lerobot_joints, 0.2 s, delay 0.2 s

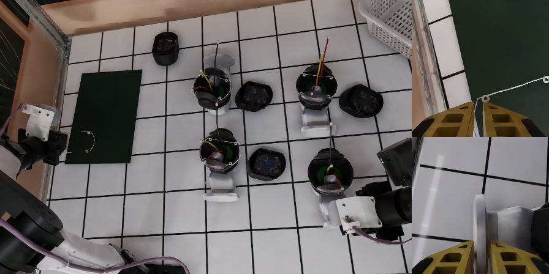R joints 30 64 35 -44 -31 -71, 141 -126 76, -5 57 -82, 97 23 11, 11. L joints 50 99 59 -23 31 58, 315 542 70, 64 -4 -77, -23 -96 -14, 4. Camera -10 -20 877, 36 22 -91, 8 -98 -20
{"right_j1.pos": 30.5, "right_j2.pos": 63.9, "right_j3.pos": 34.8, "right_j4.pos": -44.0, "right_j5.pos": -31.2, "right_j6.pos": -70.7, "right_grip.pos": 12, "left_j1.pos": 49.8, "left_j2.pos": 98.9, "left_j3.pos": 59.0, "left_j4.pos": -23.5, "left_j5.pos": 30.7, "left_j6.pos": 57.7, "left_grip.pos": 4}

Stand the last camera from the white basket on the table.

{"right_j1.pos": 30.4, "right_j2.pos": 63.6, "right_j3.pos": 34.7, "right_j4.pos": -44.5, "right_j5.pos": -31.1, "right_j6.pos": -70.8, "right_grip.pos": 37, "left_j1.pos": 46.9, "left_j2.pos": 91.9, "left_j3.pos": 56.5, "left_j4.pos": -27.5, "left_j5.pos": 29.6, "left_j6.pos": 55.1, "left_grip.pos": 0}
